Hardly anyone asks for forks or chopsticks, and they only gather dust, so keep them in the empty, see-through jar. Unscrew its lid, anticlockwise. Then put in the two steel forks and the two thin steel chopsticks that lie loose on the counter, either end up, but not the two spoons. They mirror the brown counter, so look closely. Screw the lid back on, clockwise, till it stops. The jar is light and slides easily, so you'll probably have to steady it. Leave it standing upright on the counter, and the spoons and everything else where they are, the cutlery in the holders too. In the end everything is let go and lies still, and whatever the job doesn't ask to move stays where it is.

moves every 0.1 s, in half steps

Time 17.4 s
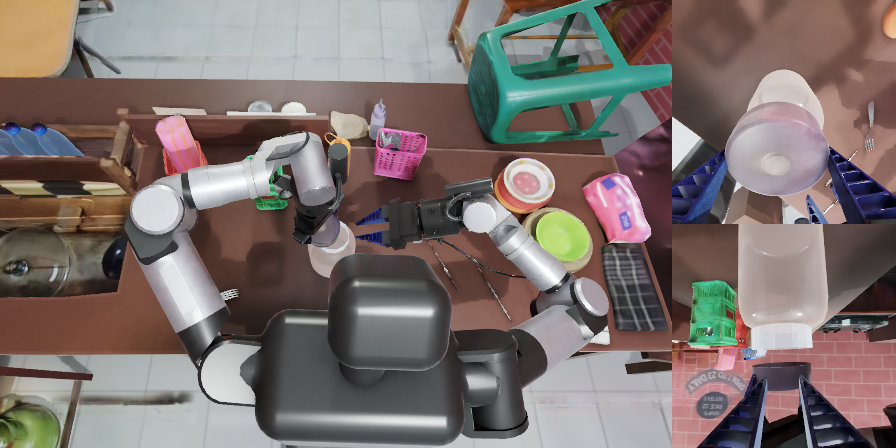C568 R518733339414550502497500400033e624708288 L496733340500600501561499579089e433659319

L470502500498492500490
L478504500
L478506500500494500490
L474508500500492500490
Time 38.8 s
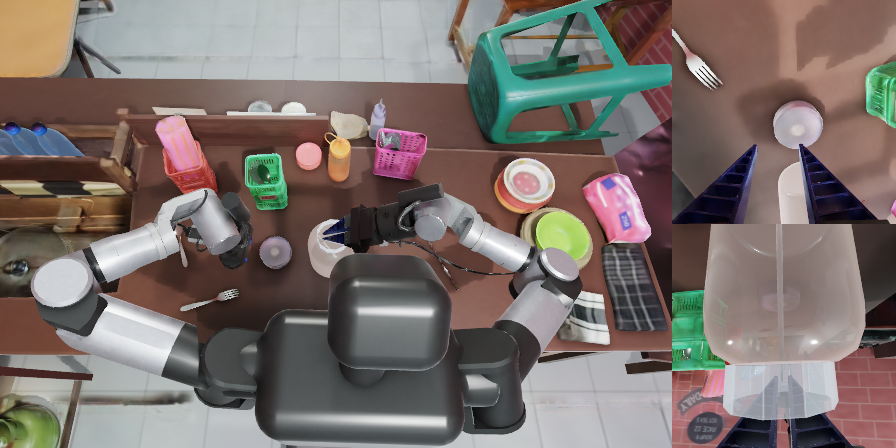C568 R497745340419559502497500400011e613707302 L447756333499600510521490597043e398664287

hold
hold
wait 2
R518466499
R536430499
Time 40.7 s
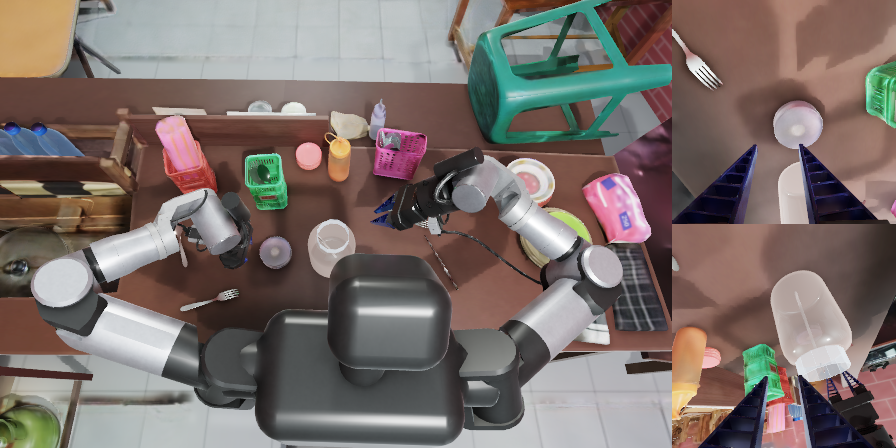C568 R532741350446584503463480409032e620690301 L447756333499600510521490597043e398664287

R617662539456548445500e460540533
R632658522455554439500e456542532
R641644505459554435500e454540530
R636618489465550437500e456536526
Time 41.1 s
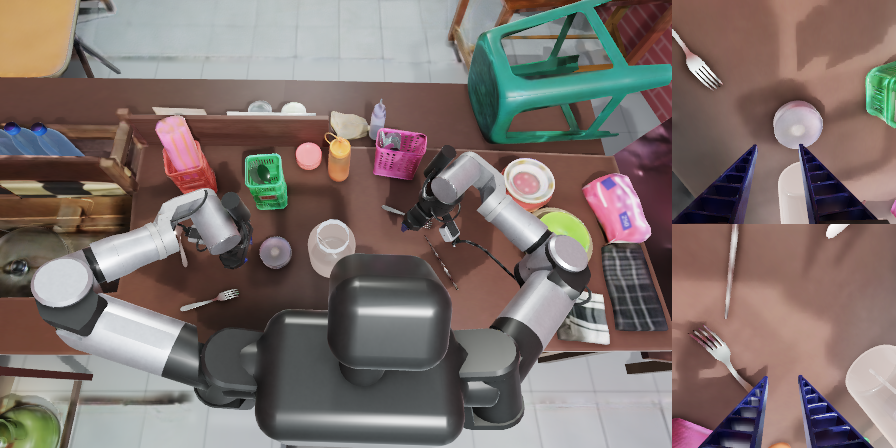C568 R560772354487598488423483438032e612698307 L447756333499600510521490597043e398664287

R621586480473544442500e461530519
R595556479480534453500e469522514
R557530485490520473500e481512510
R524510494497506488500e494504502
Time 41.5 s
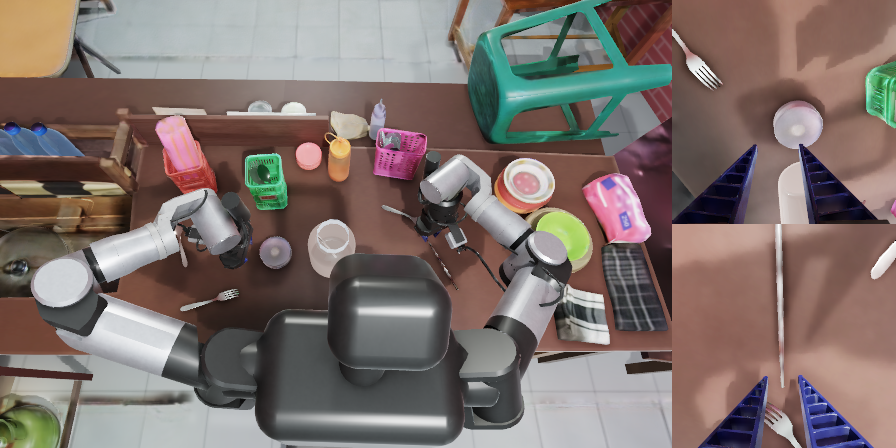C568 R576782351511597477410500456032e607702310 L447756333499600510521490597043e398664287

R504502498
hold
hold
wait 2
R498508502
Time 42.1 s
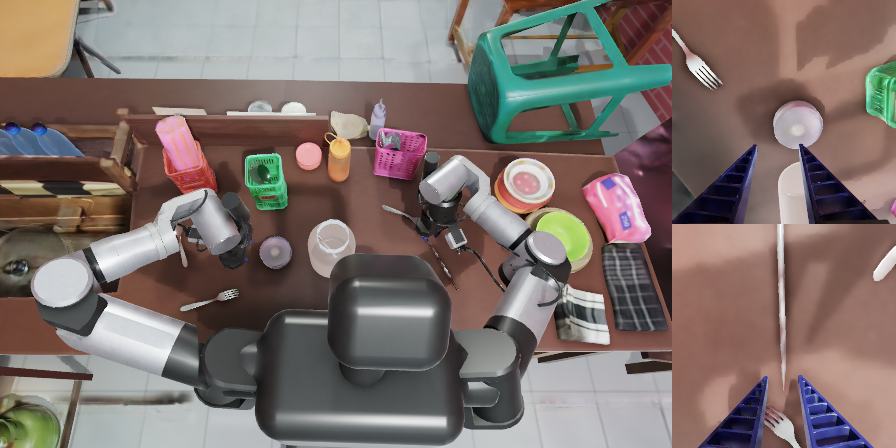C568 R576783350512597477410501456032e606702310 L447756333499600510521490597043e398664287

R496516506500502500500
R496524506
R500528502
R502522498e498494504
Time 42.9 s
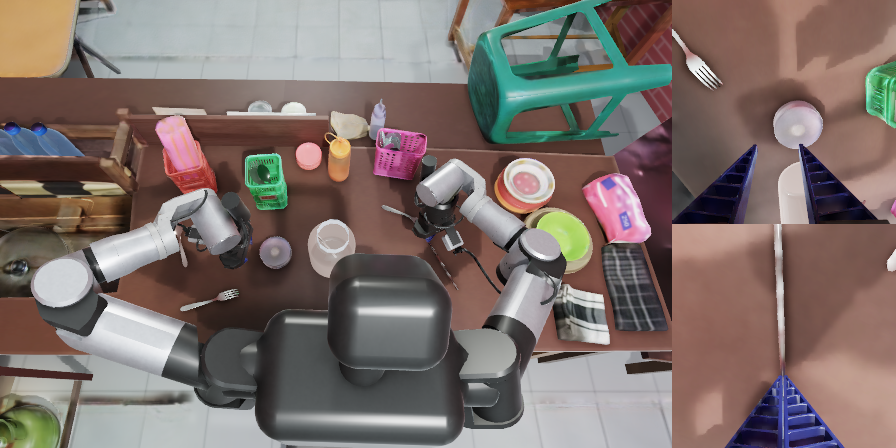C568 R576788351511597477410500457003e605702311 L447756333499600510521490597043e398664287

hold
hold
hold
R496464500507490510497
R490426501514480521497
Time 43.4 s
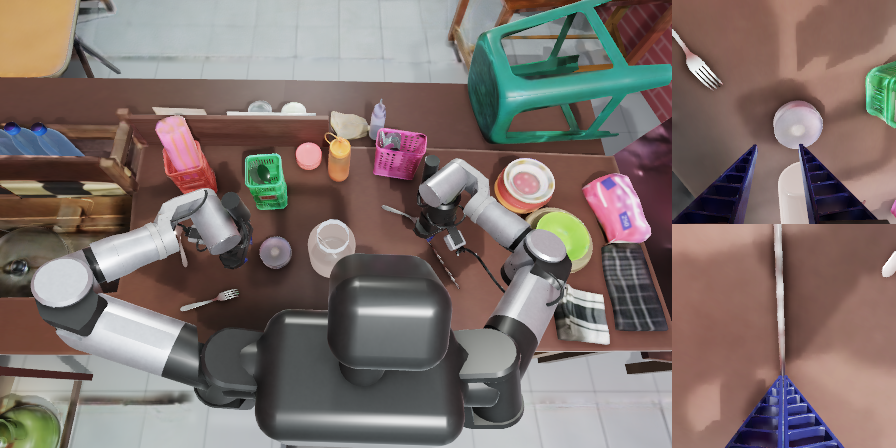C568 R575783351508598480412497452003e608700309 L447756333499600510521490597043e398664287

R480408502518476527497
R470412498518476527497
R460414497516476525497
R456414497518476525497
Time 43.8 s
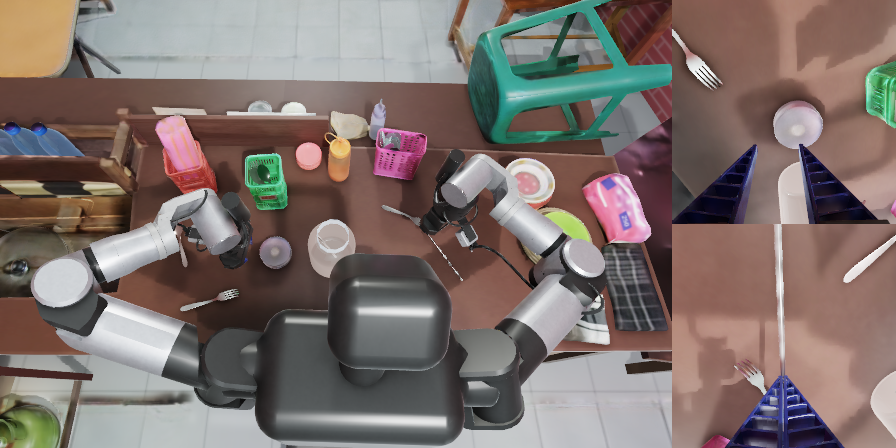C568 R569766350492599491423488437003e618692303 L447756333499600510521490597043e398664287

R446414496518474525497
R443414494518474525497
R433414493518476525497
R431414493518476525497
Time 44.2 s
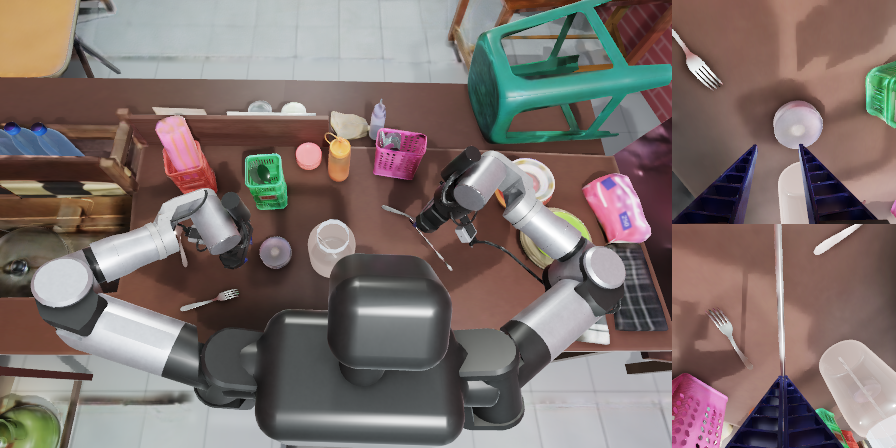C568 R556749349475597500438484423003e622688300 L447756333499600510521490597043e398664287

R423414492516474525497
R421414494516476525497
R415418493518478525497
R413420491518478523497
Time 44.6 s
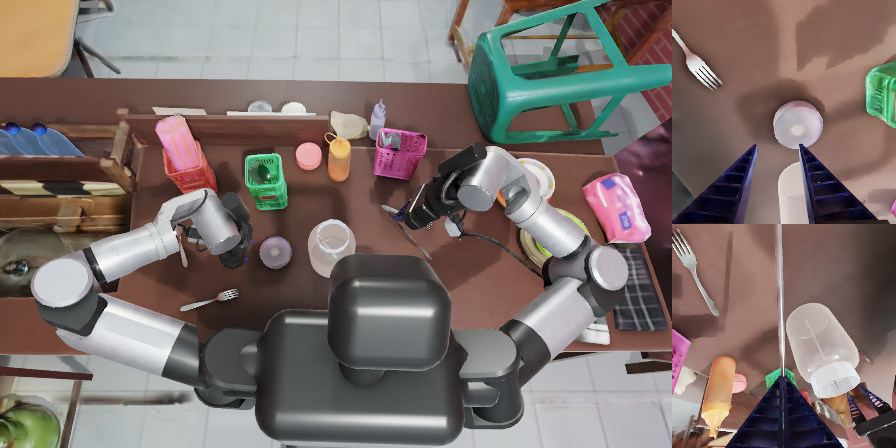C568 R540732347458591505455484412003e621686301 L447756333499600510521490597043e398664287

R411420487516476523497
R411422489516478523497
R409424489516478521497
R407426487514478521497
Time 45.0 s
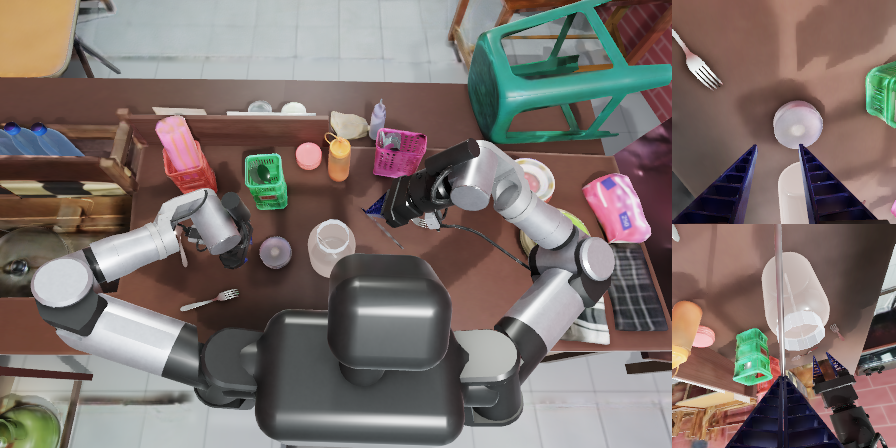C568 R521717344444583506472488405003e615686307 L447756333499600510521490597043e398664287

R407428487514480521497
R409430489514480521497
R407430487514480521497
R405430487514482519497
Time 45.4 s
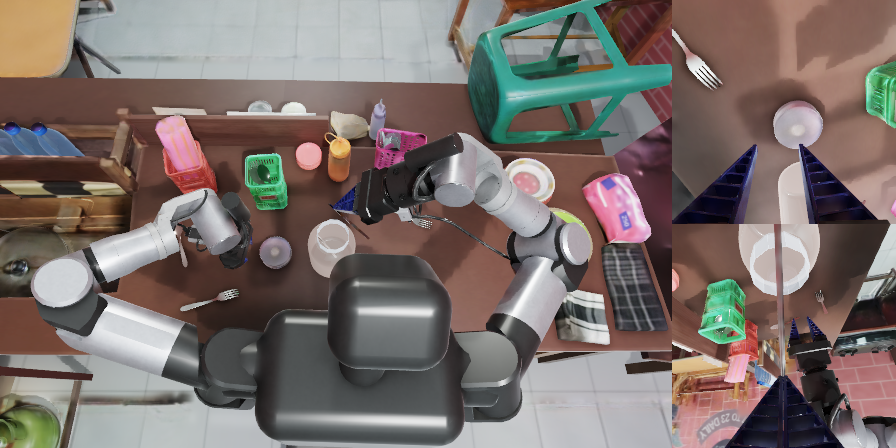C568 R502704342432573505487494401003e606686314 L447756333499600510521490597043e398664287

R405430487514482519497
R405434487512482519497
R445462494507490511497
R484488499
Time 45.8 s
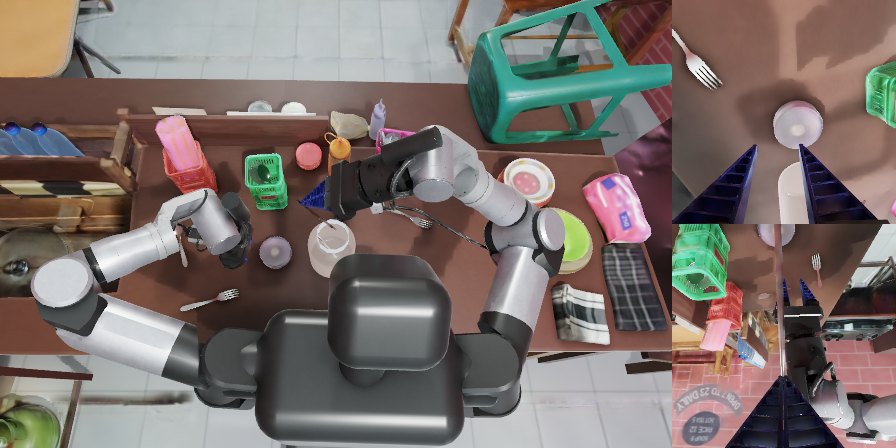C568 R487694340425566502497500400003e596685319 L447756333499600510521490597043e398664287

hold
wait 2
R502508504e504506498
R505534508498498504497e515524491
R511570511499494510497e532550479
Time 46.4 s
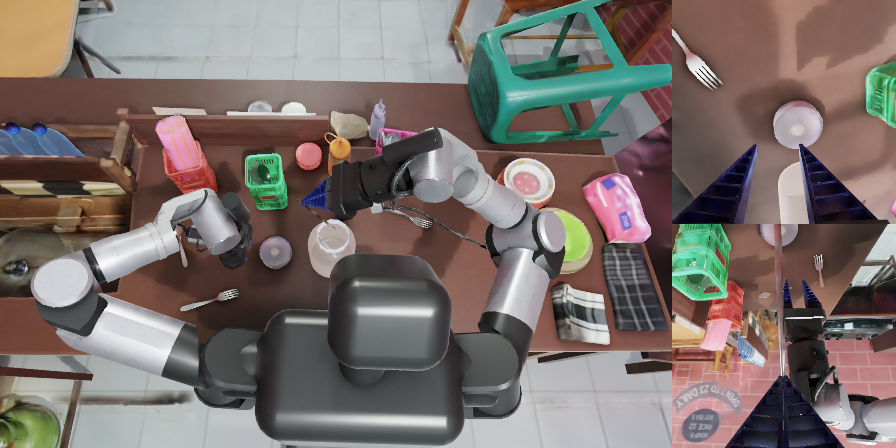C568 R488698341423563501499501400003e599688318 L447756333499600510521490597043e398664287

R517600511497494514497e543568465
R523620506495498516497e550578452
R526628498497502516497e552578442
R529626488497504514497e549570436
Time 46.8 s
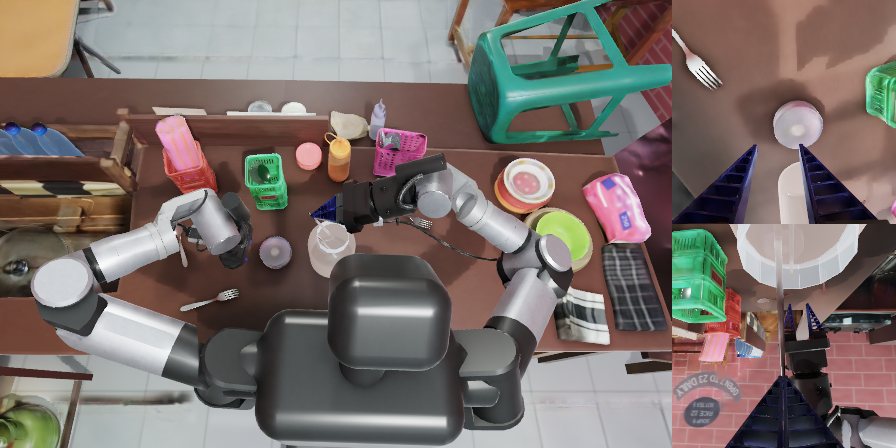C568 R492721343416554501500501400003e608703308 L447756333499600510521490597043e398664287

R529612482499504512497e541558439
R525590480499504510497e532542447
R517556485498504506497e519526464
R507522491e509510485
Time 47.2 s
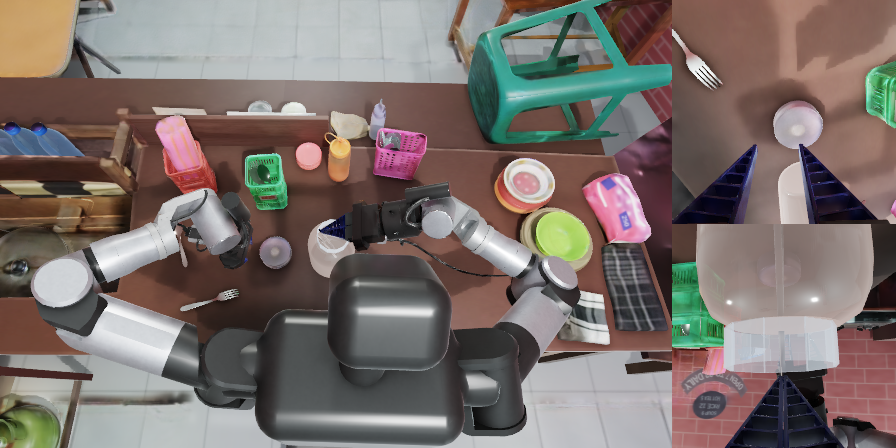C568 R496737340413549503497500400003e613711299 L447756333499600510521490597043e398664287

hold
hold
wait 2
R500520500
R500540500
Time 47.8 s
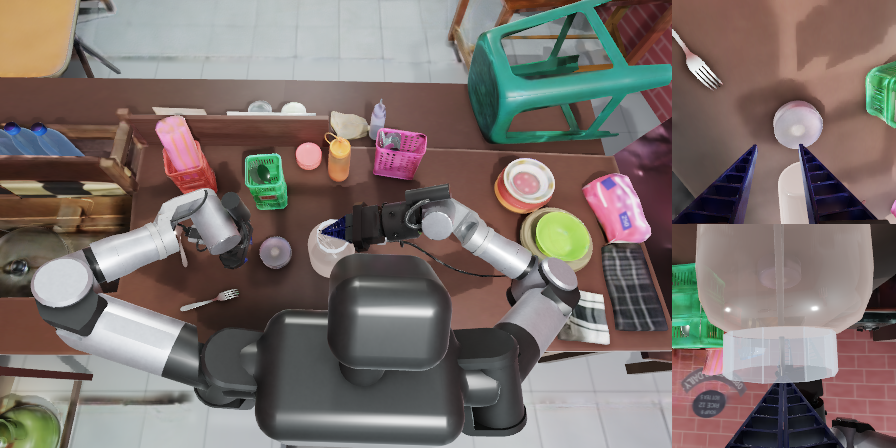C568 R496739340412548503497501400003e614712299 L447756333499600510521490597043e398664287

R500538498
R500520500
R500506502498500500514
R500502500498500500507
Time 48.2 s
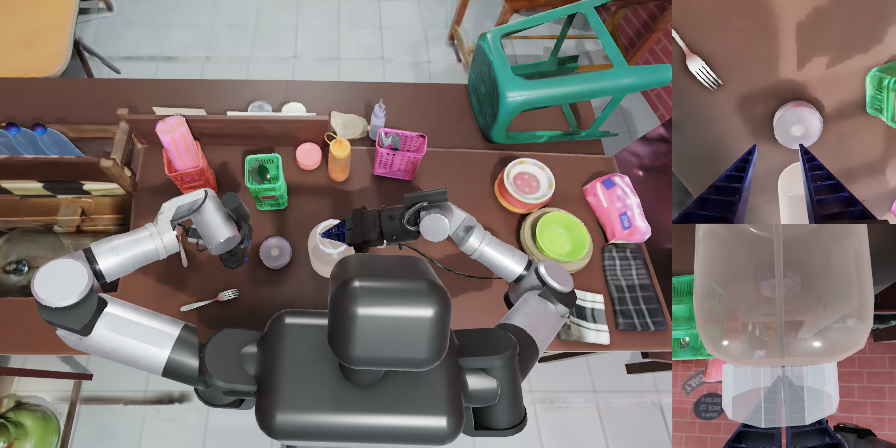C568 R496743340413548503497500400009e613714298 L447756333499600510521490597043e398664287

hold
hold
hold
hold
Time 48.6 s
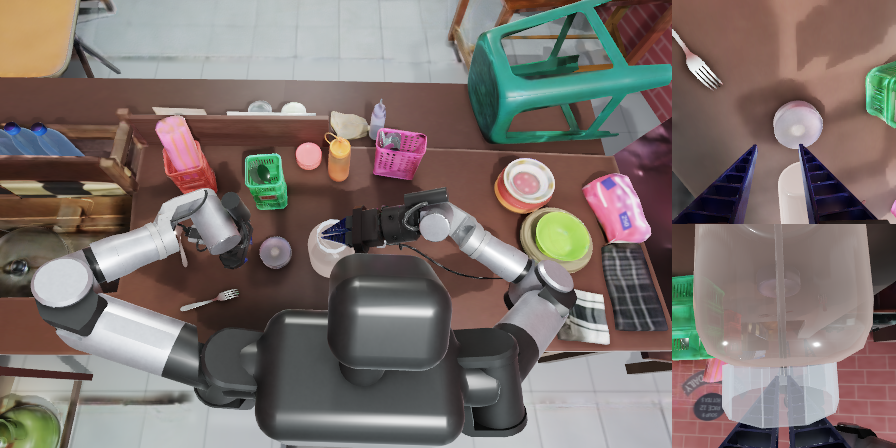C568 R496743340413548503497500400010e613713298 L447756333499600510521490597043e398664287

hold
R520466498
R540432499
R563412511502506494540
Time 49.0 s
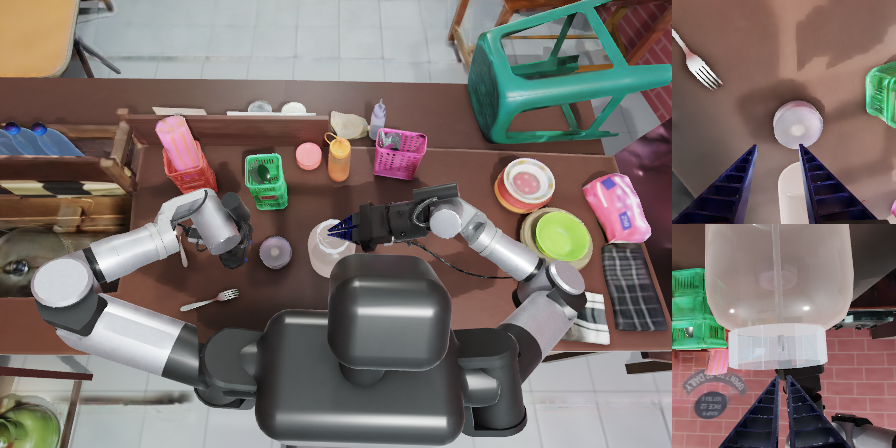C568 R502735339413549502496498400016e617709297 L447756333499600510521490597043e398664287

R573414516501508490540
R547446512501506492529
R514482505502502498509
hold
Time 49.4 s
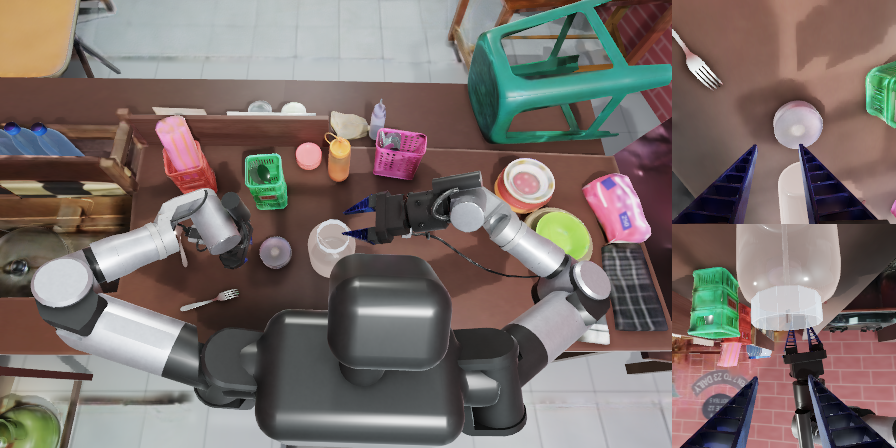C568 R509726341415553505493499400051e622701295 L447756333499600510521490597043e398664287

hold
hold
hold
R505504512502502498500e498504500
R523518538508506493500e496516498
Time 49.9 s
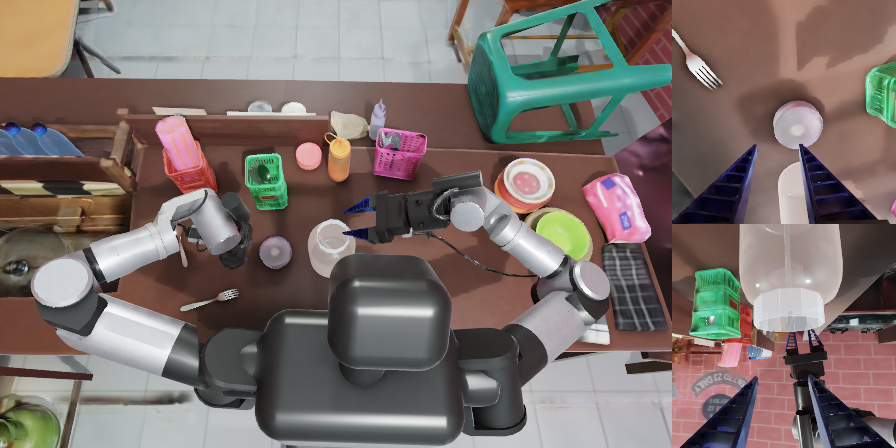C568 R510727343416554507493501400051e622702295 L447756333499600510521490597043e398664287

R550538572513512489500e491534493
R582560600515518483500e487548487
R615584611512524477500e482558481
R645606607506530473500e480564473
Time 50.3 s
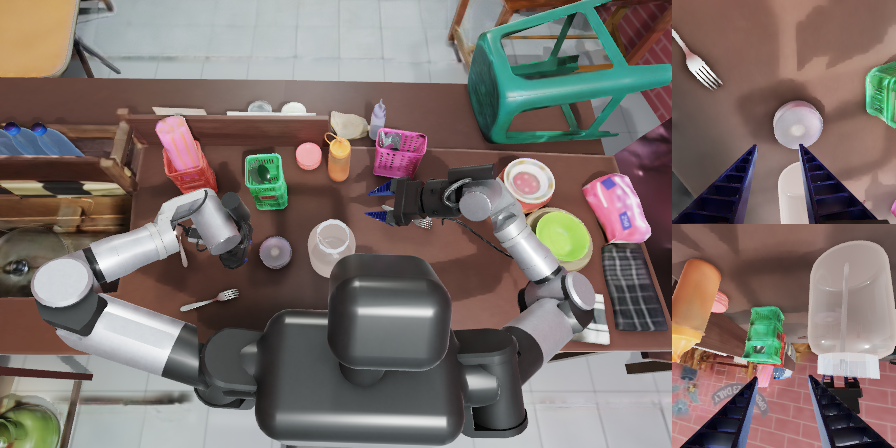C568 R529741362427564523481513403051e619711292 L447756333499600510521490597043e398664287

R667628581494532472500e477566468
R676644544482534473500e477562464
R671648505474532476500e479556462
R646636472472526480500e481546463
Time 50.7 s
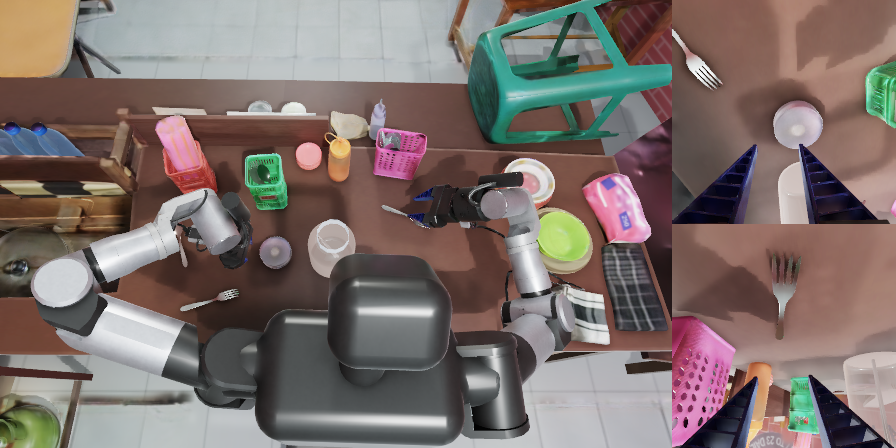C568 R564770369447580528463507407051e615723285 L447756333499600510521490597043e398664287

R609608459475520488500e484534469
R564566467483512493500e490520481
R525526486492506499500e495508492
R504504498
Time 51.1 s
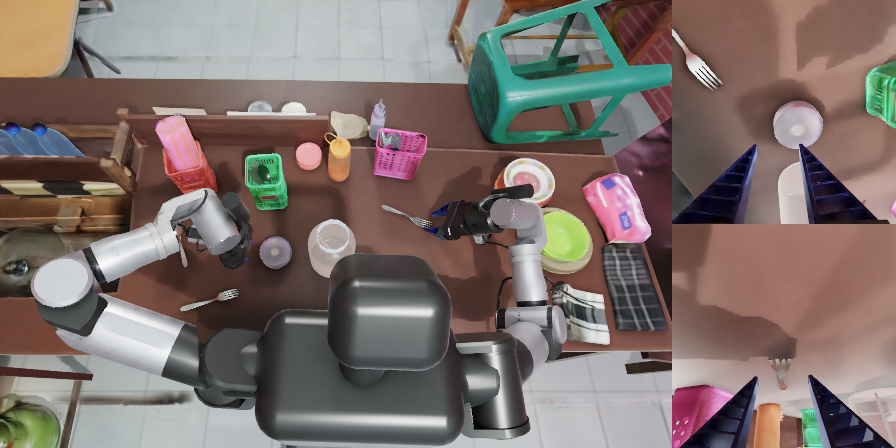C568 R575782364452585523456500410051e613727281 L447756333499600510521490597043e398664287

hold
hold
hold
L498500502500498500500e500502502
L494504506498488500500e500506504
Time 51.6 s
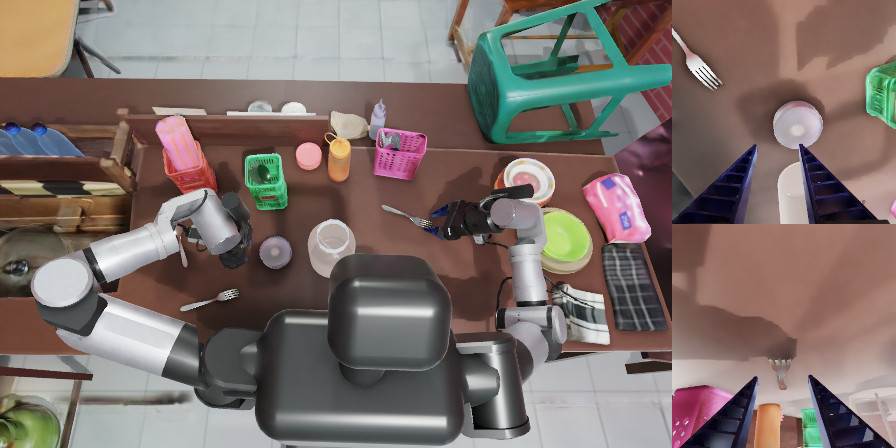C568 R575782364452585523456500410051e613727281 L447756333499600510519491598043e398664287

L491506513494474498500e501512510
L487510517490462495500e501518512
L484514521487450493500e501526512
L480518522485440493500e499532512
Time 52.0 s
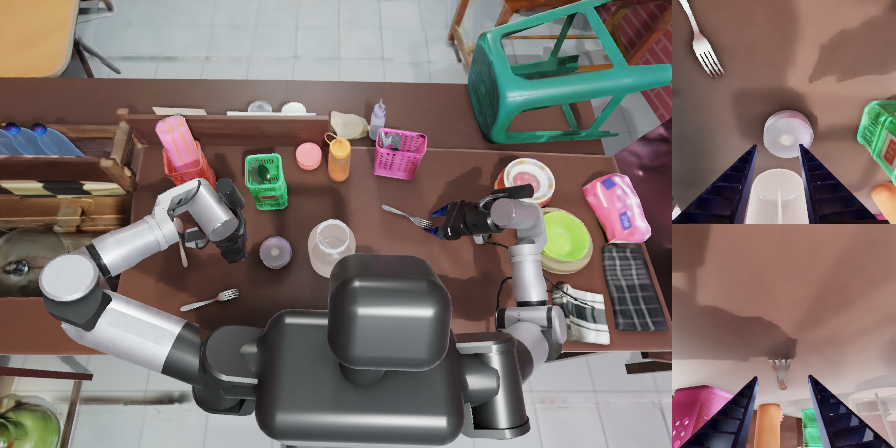C568 R575782364452585523456500410051e613727282 L445759337501600502489498599043e398668290

L479522520481432491500e499540512
L477528516477422490500e497548508
L475532512473412486500e496556502
L472534504469406484500e494560494
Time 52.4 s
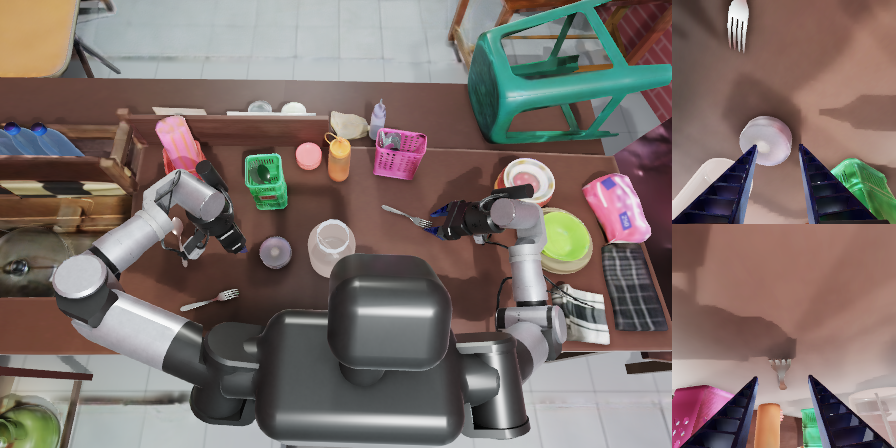C568 R575782364452585523456500410051e613727282 L441764339513598487436518575043e398678291

L468538497463400483500e493564489
L463540487458394481500e492568479
L456540477452390482500e492568469
L449540468448390480500e493566460
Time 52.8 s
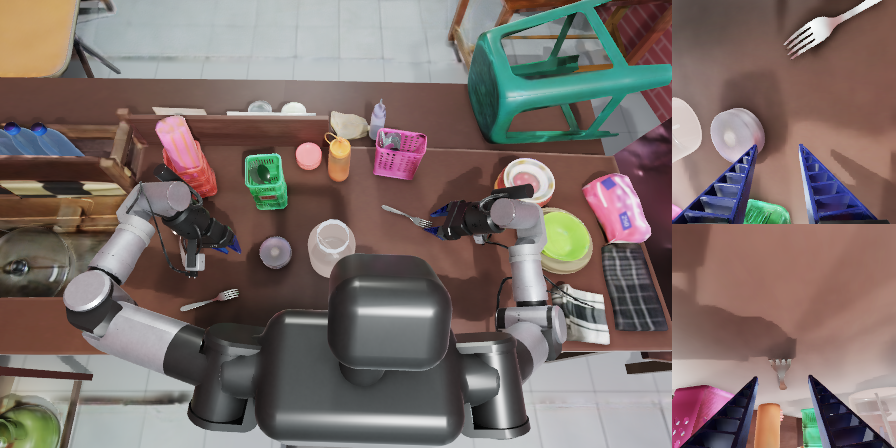C568 R575782364452585523456500410051e613727282 L434772335540589477409542501043e396692286

L443540458446390480500e494562450
L436538449446392478500e493556440
L431532441446394478500e495550434
L427528434446398478500e497542430
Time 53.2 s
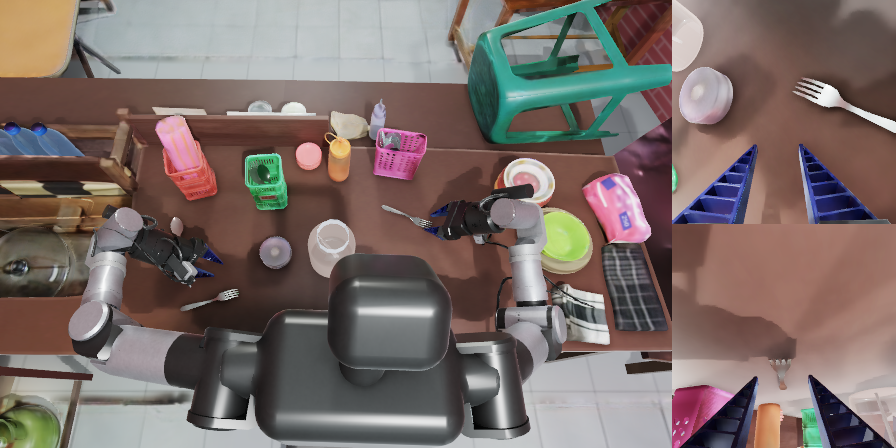C568 R575782364452585523456500410051e613727282 L421779325568572488447537424043e395703275

L426522430450406478500e499534430
L426518426454412480500e501526432
L430512427462422481500e501518436
L439508433469434482500e502512446
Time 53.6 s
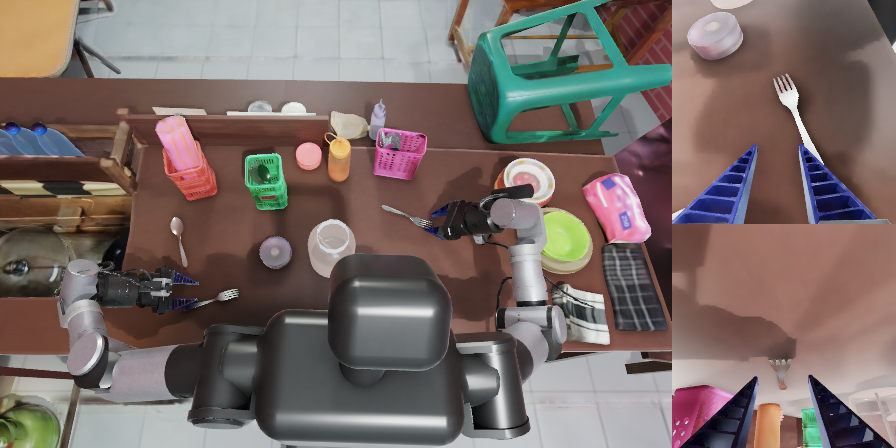C568 R575782364452585523456500410051e613727282 L408782310579560512505513401043e395708262

L449504442473446486500e503508456
L463502457481460489500e503506466
L476500474492476495500e502502480
L489498491496490498500e501500492
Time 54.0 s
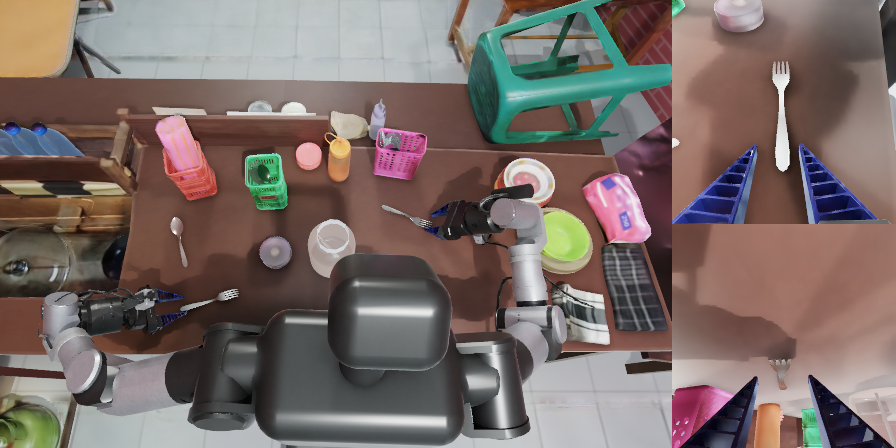C568 R575782364452585523456500410051e613727282 L401783303578558524530500404043e396709256

L496498498
hold
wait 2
L500502500
L500504498
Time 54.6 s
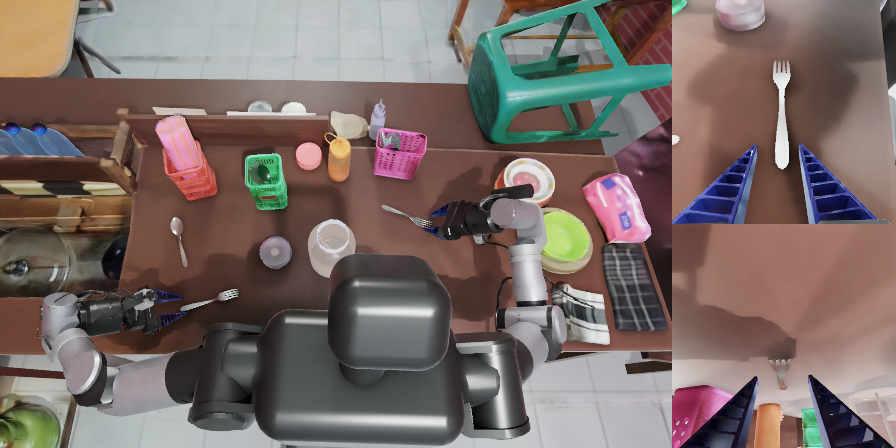C568 R575782364452585523456500410051e613727282 L401783303578558525530500405043e396709255

L498506496
L498506496
L500506496
L500506496
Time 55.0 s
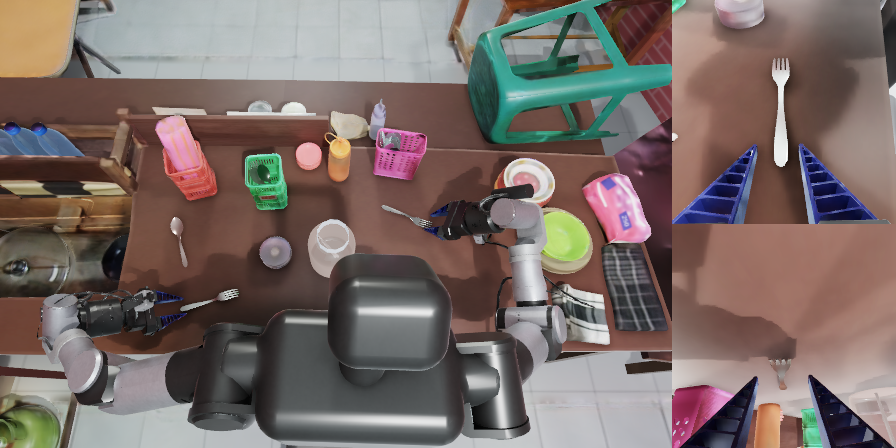C568 R575782364452585523456500410051e613727282 L401784302578558525530500405043e396710256

L500508494e497492508
L500506496e495490508
L495508492
L498506498
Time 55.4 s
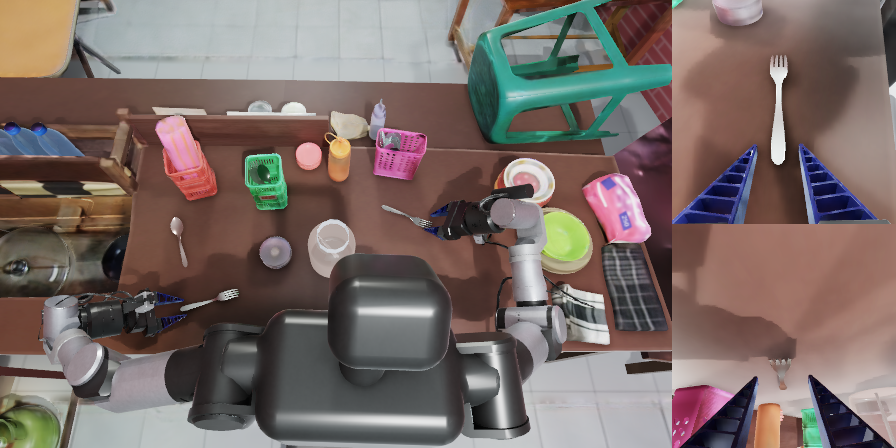C568 R575782364452585523456500410051e613727282 L401785302578557525530500405043e396709257

L498506500
L500508500
L500508500
L502508498
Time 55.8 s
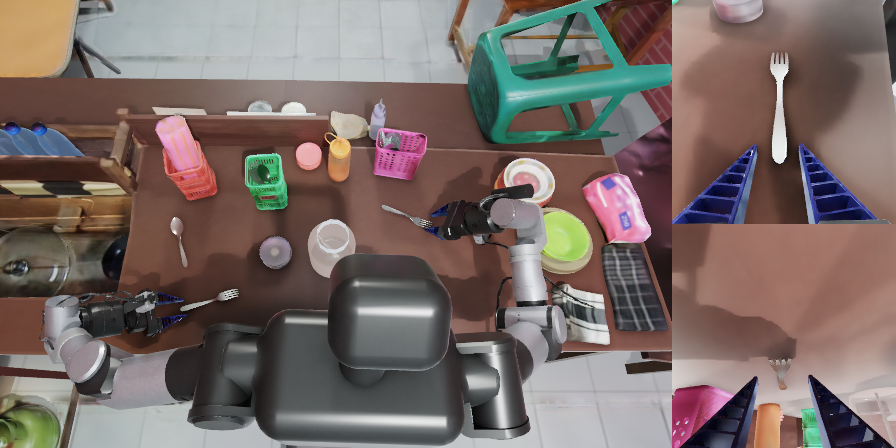C568 R575782364452585523456500410051e613727282 L401786302578557525530500405043e396710259

L500508498
L500508498
L500506500
L500504498
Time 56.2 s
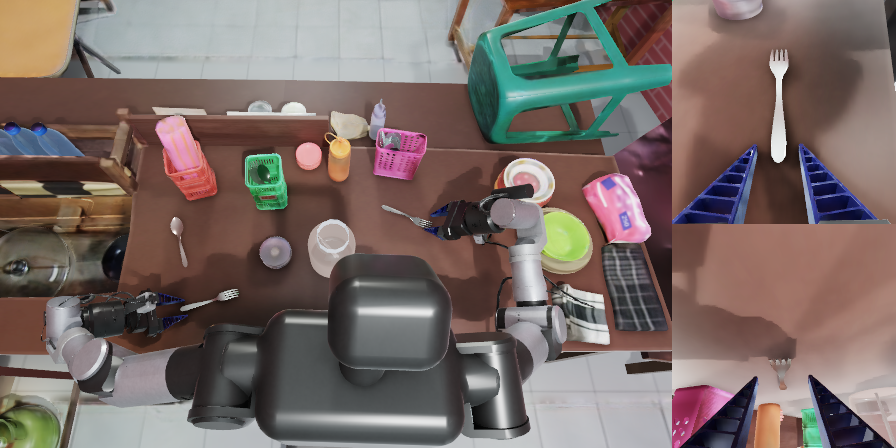C568 R575782364452585523456500410051e613727282 L401787302578558525530500405043e397711260

L500504500
L500506498
L502508498
L500508498
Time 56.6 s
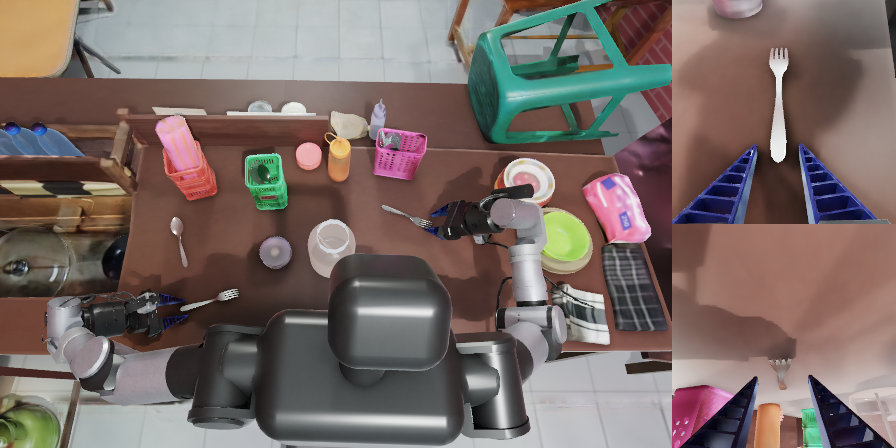C568 R575782364452585523456500410051e613727282 L401788302578557525530500405043e397711261

L500508500e499498516
L500500500
L500500500500500500500
hold
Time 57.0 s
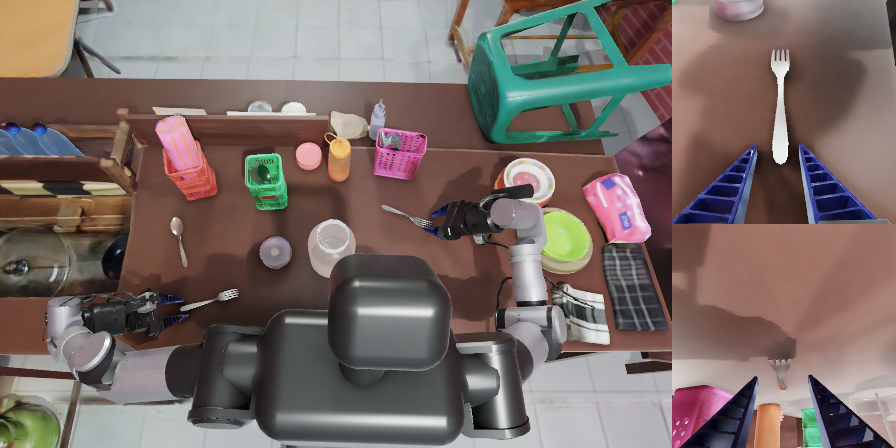C568 R575782364452585523456500410051e613727282 L401788302578557526530501405043e397711262

hold
hold
hold
L500500498500500500460
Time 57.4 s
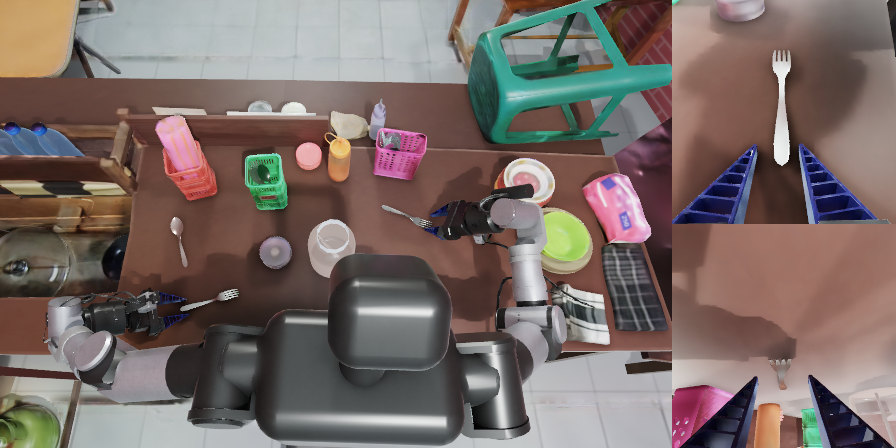C568 R575782364452585523456500410051e613727282 L401788303579556526531501405036e397711262

L500500500500500500460
L500500500500500500471
L500500500500500500486
L500500500500500500486
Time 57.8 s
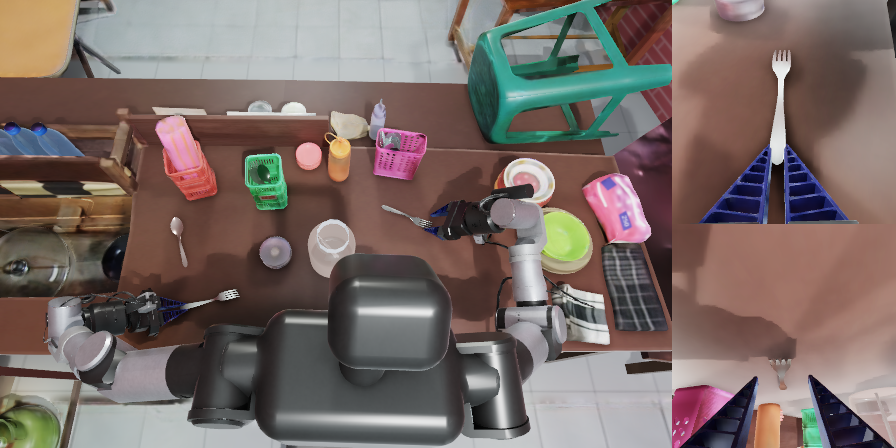C568 R575782364452585523456500410051e613727282 L401788302579556526531501405014e396711262

L500500500500500500486
L506478526508514503490
L514458551519526507490
L521448559525532508490
L526452546523532508490
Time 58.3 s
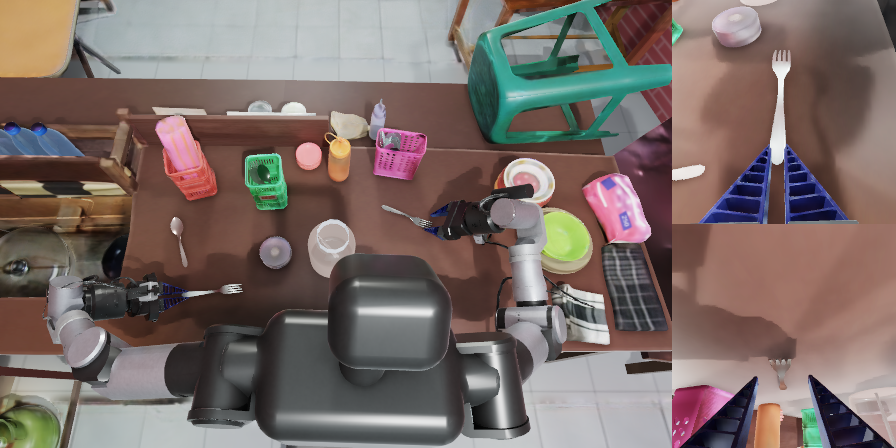C568 R575782364452585523456500410051e613727282 L404780311580557519513514402014e395706264

L531454538523532508490
L535454535523534508490
L539456531523534508490
L539454531523532510490
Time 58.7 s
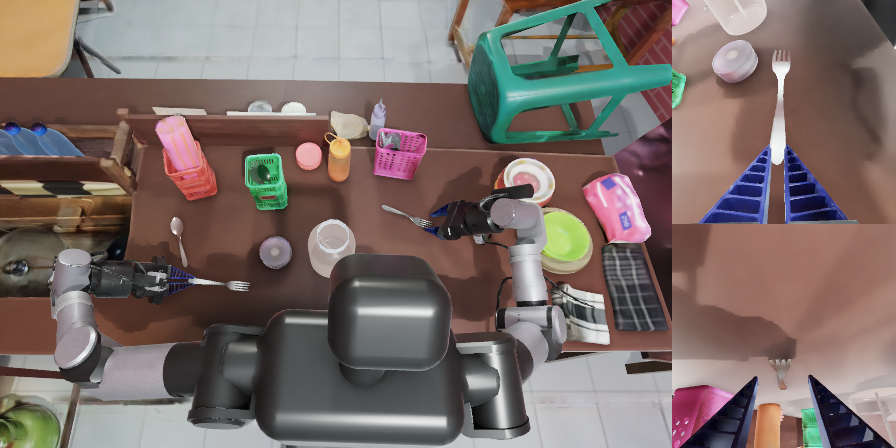C568 R575782364452585523456500410051e613727282 L411771318580560510489530405014e393700264

L542456527523532510490e488456501
L546454524523534508490
L548456520521534508490
L548456522523532508490
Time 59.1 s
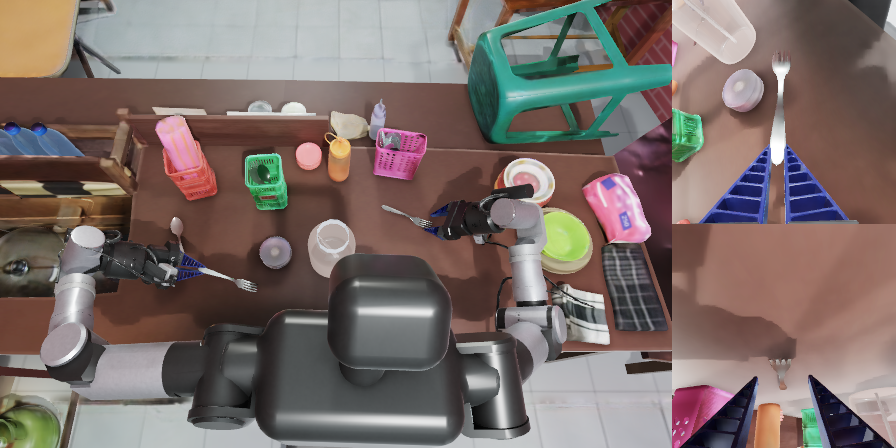C568 R575782364452585523456500410051e613727282 L420762323577564501466543416014e391693265

L550454522525532508490
L552456520523534508490
L552454520523534508490
L554452522525532508490
